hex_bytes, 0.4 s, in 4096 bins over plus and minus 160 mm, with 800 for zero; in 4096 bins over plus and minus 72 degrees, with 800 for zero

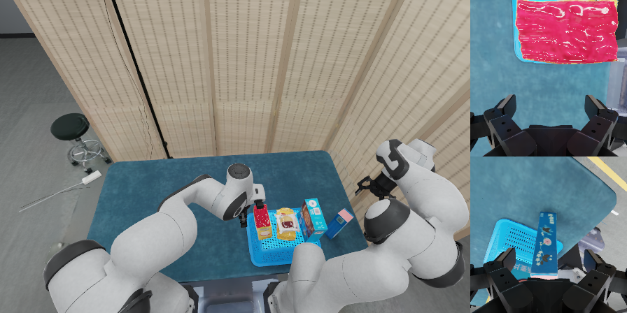R 591 917 481, -39 88 -27, 58 0 -82, 85. L 39 911 415, 6 100 1, 10 1 -99, 85. Camera 1154, 1 78 63, 100 -1 0

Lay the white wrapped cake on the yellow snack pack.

8008008008008008000008028037FA8057F8803005
